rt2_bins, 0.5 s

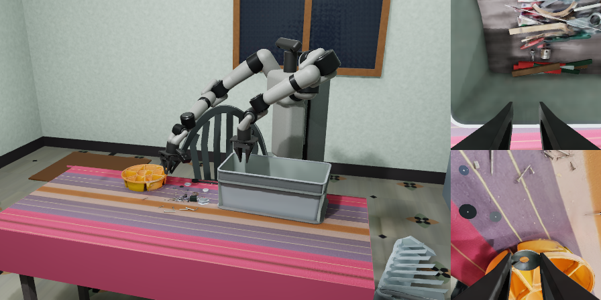R 550 -39 90, 21 4 -98, 86 46 21, 26. L 290 212 205, 0 1 -100, -78 62 1, 24. Camera 900 1706 835, -31 -89 -34, -94 33 0

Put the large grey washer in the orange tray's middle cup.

0 163 91 132 136 107 101 195 128 128 128 128 128 128 184
